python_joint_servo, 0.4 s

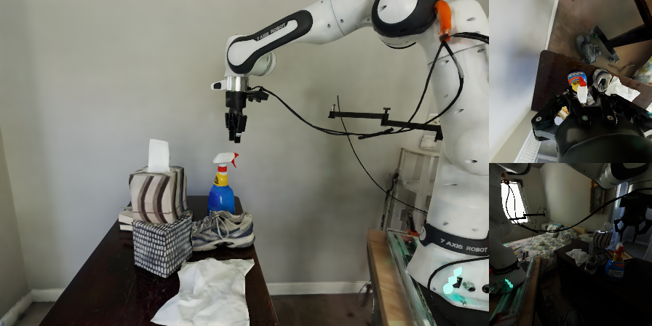R joints -14 20 -1 -93 -1 113 -61, 635 -181 315, -1 -1 -100, -73 69 0, 47. Camera 289 673 460, 32 -91 -25, -94 -35 6
arm.servo_j([-0.251, 0.346, -0.025, -1.615, -0.016, 1.974, -1.064])
arm.gripper.move(0.047)

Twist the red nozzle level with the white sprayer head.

arm.servo_j([-0.252, 0.337, -0.012, -1.603, 0.005, 1.924, -1.079])
arm.gripper.move(0.048)
